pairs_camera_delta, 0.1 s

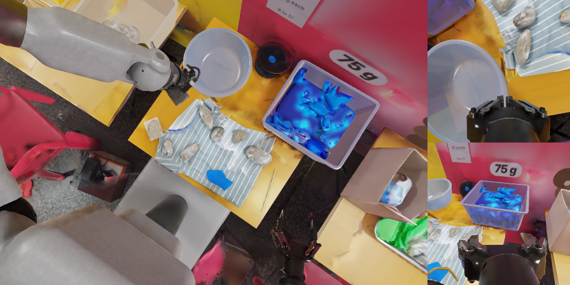R 241 215 728, 26 -74 62, 95 32 -3, 88. L -70 -213 881, 28 -13 95, -77 56 30, 4. Camera 972, 0 -6 -100

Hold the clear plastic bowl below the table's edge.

L: position x=+1 y=-2 z=-8 rotation rx=+0.3 ry=+0.2 rz=-0.1 grip=-4
